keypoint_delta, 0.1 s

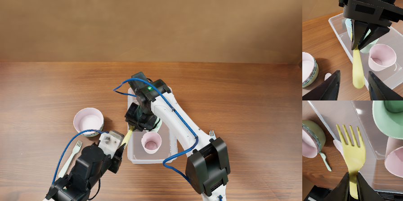R -51 793 314, -39 91 -13, 85 30 -44, 11. L -94 756 243, 39 53 75, 89 0 -46, 40. Camera 933, 2 88 48, 100 -2 0

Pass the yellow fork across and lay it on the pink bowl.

R499488495510503502491497512 L501505500504503496497504500
